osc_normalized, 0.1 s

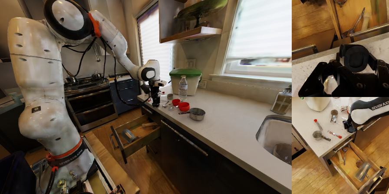R 570 -73 10, 0 1 -100, 53 85 0, 64. Camera 48 -487 379, 65 64 -40, 67 -73 -9

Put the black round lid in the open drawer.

[-0.048, 0.055, 0.072, 0.000, -0.001, -0.068, 0.47]
